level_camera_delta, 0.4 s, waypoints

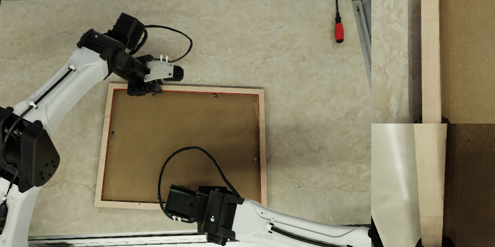R 58 735 -30, -1 100 0, 3 0 100, 18. L -76 734 294, 50 86 -4, -6 -1 -100, 17. Camera 758, 0 97 25, 100 0 0

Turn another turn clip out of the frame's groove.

R525515495498501487499 L448509497496497511499
